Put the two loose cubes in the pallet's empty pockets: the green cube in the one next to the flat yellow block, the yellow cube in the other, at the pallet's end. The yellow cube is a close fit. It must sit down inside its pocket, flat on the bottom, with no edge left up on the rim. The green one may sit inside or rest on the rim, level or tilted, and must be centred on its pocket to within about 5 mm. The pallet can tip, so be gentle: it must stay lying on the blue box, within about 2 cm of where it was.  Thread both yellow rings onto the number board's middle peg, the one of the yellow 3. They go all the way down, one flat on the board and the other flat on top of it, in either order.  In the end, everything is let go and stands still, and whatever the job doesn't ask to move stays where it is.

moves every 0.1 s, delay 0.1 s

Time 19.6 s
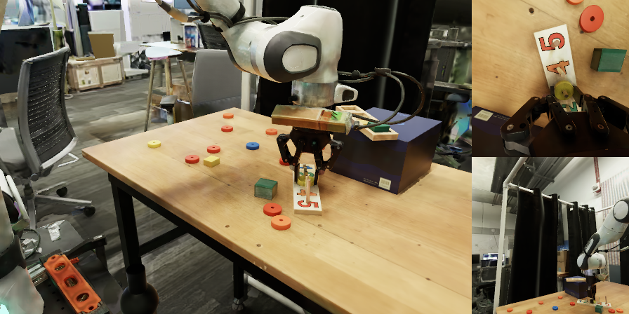C524 R538595434500600500407500536039e447470387

R499500499500500500511
hold
hold
hold
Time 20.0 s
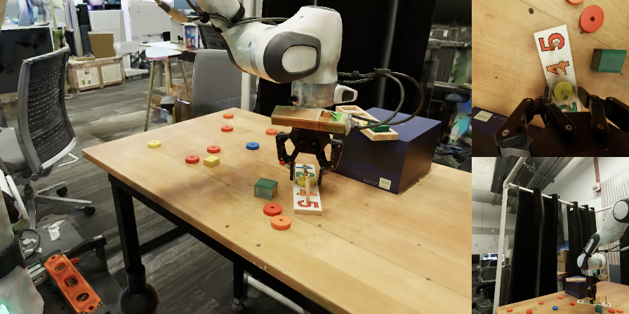C524 R537596434500600500407500536054e446469387

hold
R500488500
R500477500
R492462505
R484450509
R470455515
R460464519498499502500
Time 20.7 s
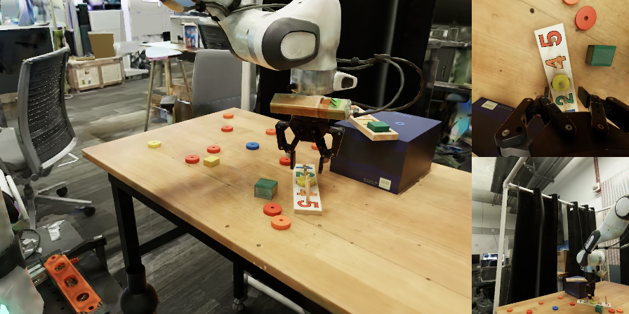C524 R537588437501600502407500536054e443467385

R454475520497499502500
R462485511497499502500
R463490510496499501500
R462492509496499501500
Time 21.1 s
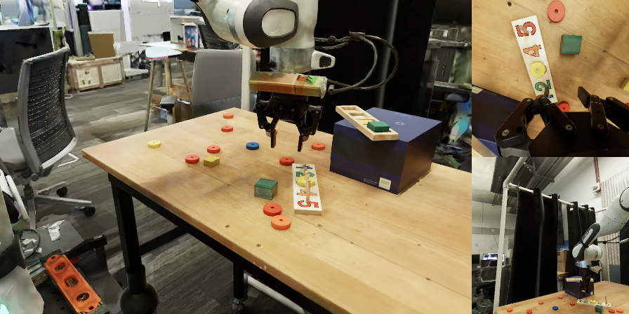C524 R526581446500600503406499535054e437463384

R459492513496499501500
R466492509497500500500
R465492511497499500500
R464493511497499500500
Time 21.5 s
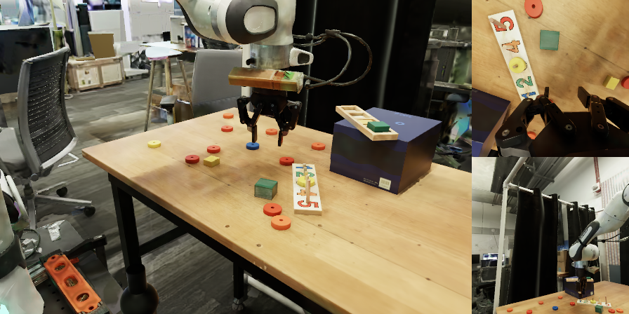C524 R516580452499600503406498534054e433461383

R461493515497499499500
R468494511497500499500
R468495512497499499500
R467496513497499499500
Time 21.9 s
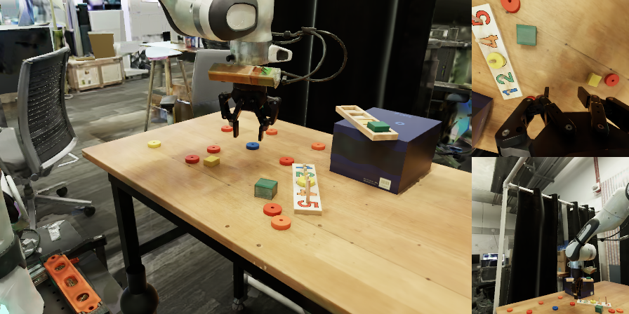C524 R505579458498600502405498532054e429460383

R464497516498499498500
R471497512498499498500
R470497513498499498500
R469497514498499498500
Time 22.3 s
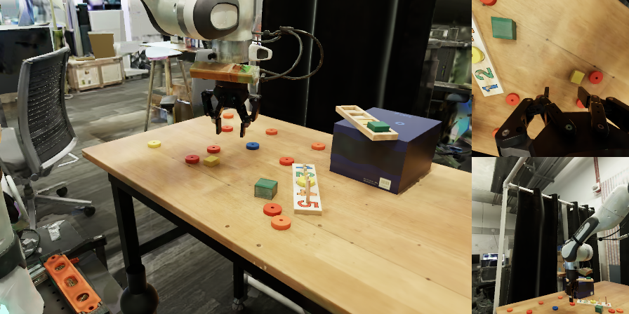C524 R495580464498600502405497531054e426459383

R466498518498499498500
R473498514498500497500
R472498515498499497504
R471499515499499497500
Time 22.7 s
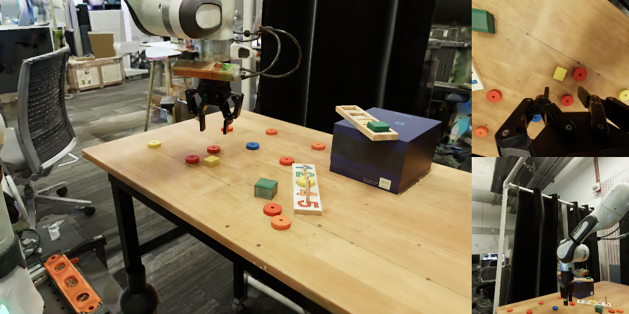C524 R485580471498600501405497530054e424459384

R467500518
R474499513
R472500515
R472500516498499498500
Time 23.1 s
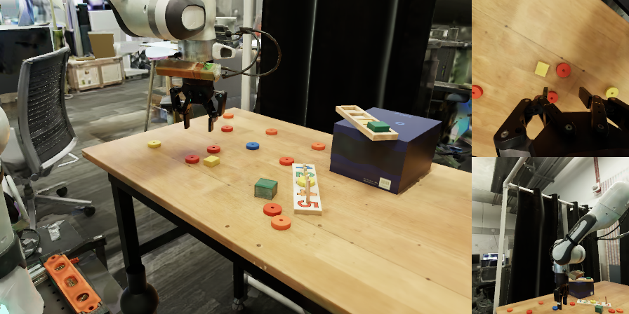C524 R475581477498600501404498529058e422459386

R468502520
R475502516
R474504518
R474506520499499498500
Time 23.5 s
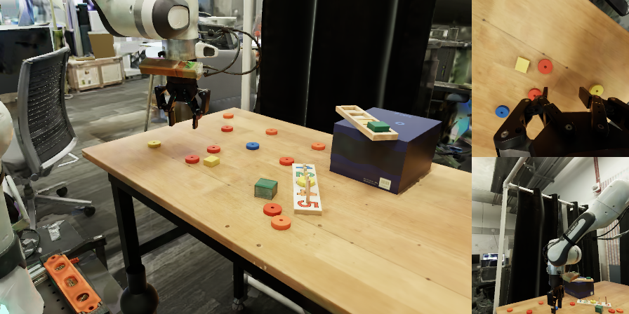C524 R464581483498600501404498528058e420459387

R471508524
R478507521
R477509522498499498500
R479509523498499497500
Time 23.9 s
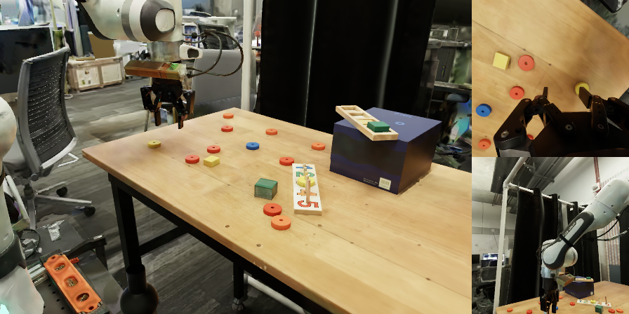C524 R454583488498600501404497527058e419460389

R480509524
R482509522
R487507519
R492508516
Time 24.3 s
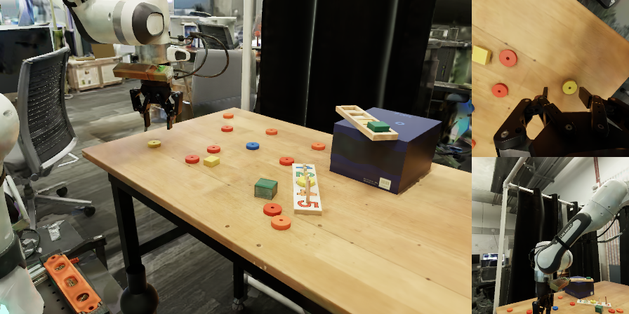C524 R446585493498600501403498526058e418461393

R496508513
R498508511
R499508510
R499508510
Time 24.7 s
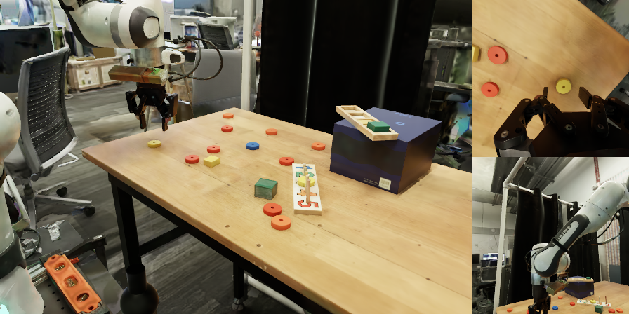C524 R443587495498600501403498526058e419462395

R499507510
R498507510
R500505509
R501504508
